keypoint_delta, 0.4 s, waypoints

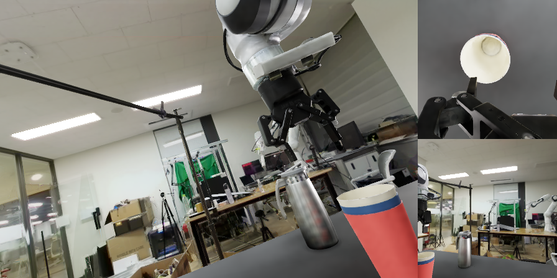R 212 5 382, 12 99 -2, -99 12 4, 87. Camera 272, 7 -21 97, 95 32 0

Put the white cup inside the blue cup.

R502499499500499500500499500
